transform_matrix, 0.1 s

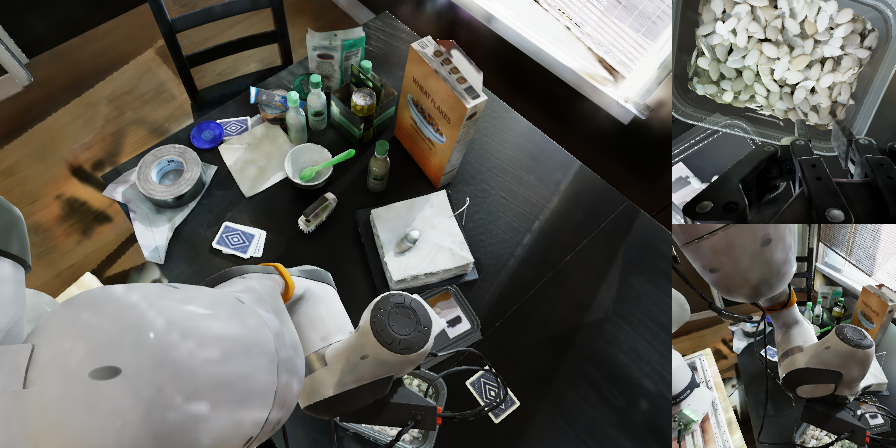R 360 -274 96, 1 1 -100, -60 80 0, 25. Camera 233 -298 901, 33 29 -90, 66 -75 -1
matrix: -0.803 -0.596 0.007 0.360 -0.596 0.803 0.010 -0.274 -0.012 0.003 -1.000 0.096; gripper: 0.025

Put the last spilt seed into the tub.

matrix: -0.936 -0.351 -0.003 0.391 -0.351 0.936 -0.003 -0.217 0.004 -0.002 -1.000 0.101; gripper: 0.026
